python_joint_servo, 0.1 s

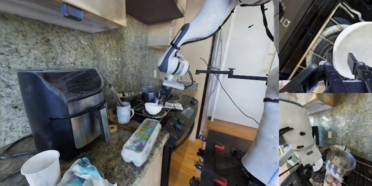R joints -2 12 -22 -135 32 150 5, 500 -197 101, 19 13 -97, 80 55 23, 34. Camera 218 524 385, 53 -81 -26, -84 -55 1
arm.servo_j([-0.041, 0.214, -0.375, -2.357, 0.552, 2.617, 0.085])
arm.gripper.move(0.034)

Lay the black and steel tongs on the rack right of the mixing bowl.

arm.servo_j([-0.032, 0.187, -0.386, -2.266, 0.542, 2.422, 0.256])
arm.gripper.move(0.055)
